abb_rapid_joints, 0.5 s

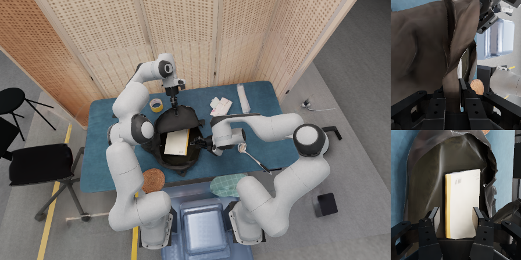R joints 120 -54 -101 -149 70 182 78, 400 12 86, 13 78 -61, 12 60 80, 45. L joints 16 50 -40 -64 9 67 19, 555 117 228, -68 -11 -73, -73 -3 68, 9. Camera -115 6 1225, 48 0 -88, -4 -100 -2
T_ROB_R: MoveAbsJ [119.6,-54.2,-100.8,-149.5,70.5,182.2,77.8], vmax, fine, tool0;
T_ROB_R: g_MoveTo 44.6;
T_ROB_L: MoveAbsJ [16.4,49.9,-40.0,-64.5,8.9,66.9,18.7], vmax, fine, tool0;
T_ROB_L: g_MoveTo 8.8;

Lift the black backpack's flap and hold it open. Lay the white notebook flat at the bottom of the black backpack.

T_ROB_R: MoveAbsJ [118.9,-53.0,-99.5,-150.7,68.4,182.5,80.4], vmax, fine, tool0;
T_ROB_L: g_MoveTo 0.4;
